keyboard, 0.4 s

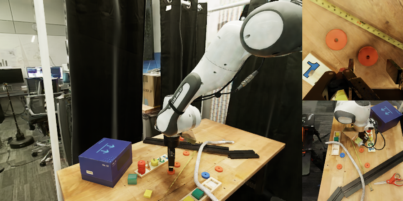R 82 498 698, -1 100 0, -8 0 -100, 52. Camera 537, -1 24 97, 100 2 0

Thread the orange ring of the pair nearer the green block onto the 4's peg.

> f19
